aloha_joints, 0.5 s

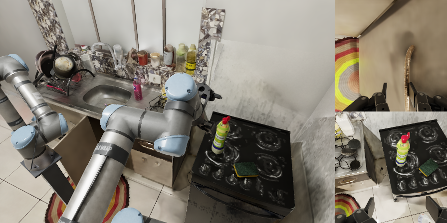R joints -71 -52 -112 -78 82 16, 369 -416 1098, 49 1 -87, 1 -100 -1, 87. L joints -8 -142 -141 -14 71 71, 250 546 453, 27 -47 -84, 20 -82 53, 41. Camera -116 -616 1628, 62 43 -66, 57 -82 0
[-0.135, -2.474, -2.468, -0.250, 1.237, 1.231, 0.46, -1.248, -0.914, -1.950, -1.356, 1.431, 0.280, 1.00]

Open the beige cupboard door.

[-0.124, -2.470, -2.464, -0.259, 1.232, 1.252, 0.46, -1.248, -0.914, -1.950, -1.356, 1.431, 0.280, 1.00]
